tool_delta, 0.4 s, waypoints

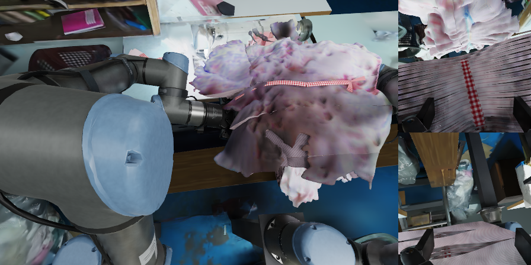R 428 623 258, -84 45 -29, 23 -17 -96, 88. L 183 586 291, 95 32 5, 1 -19 98, 87. Camera 792, 3 92 38, 100 -3 0

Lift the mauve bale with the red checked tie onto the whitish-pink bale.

R511505483501500501500 L497503521501500501501
